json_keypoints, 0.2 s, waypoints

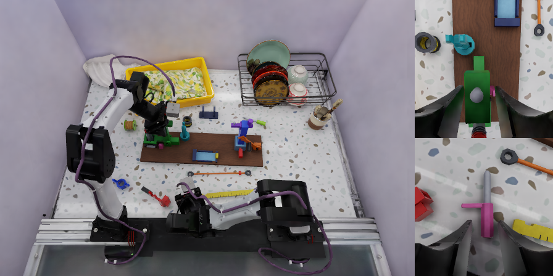R 110 67 20, 79 26 -56, 35 -93 6, 33. L 351 160 125, -4 -65 -76, -100 3 2, 42. Camera -159 8 966, 49 -1 -87, 0 -100 1
{"right": {"points": [16.0, 35.5, 87.3, 100.8, 92.0, 18.6, 119.7, 42.3, 21.7]}, "left": {"points": [355.0, 237.9, 216.6, 319.7, 161.4, 125.8, 381.5, 159.3, 124.5]}}

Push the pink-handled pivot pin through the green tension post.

{"right": {"points": [17.1, 34.2, 85.0, 101.9, 89.9, 15.6, 120.8, 40.6, 19.3]}, "left": {"points": [352.4, 239.2, 222.2, 319.3, 163.9, 129.5, 381.5, 162.6, 129.1]}}
